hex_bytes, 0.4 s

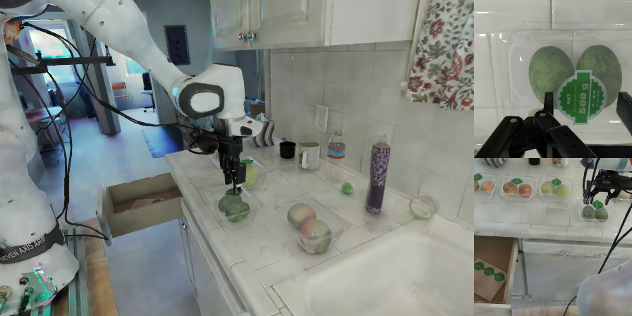R -35 385 706, 0 100 0, -42 0 91, 61. Camera 489, -2 38 92, 100 6 0

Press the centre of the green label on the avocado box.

7F0800804800800800EB0
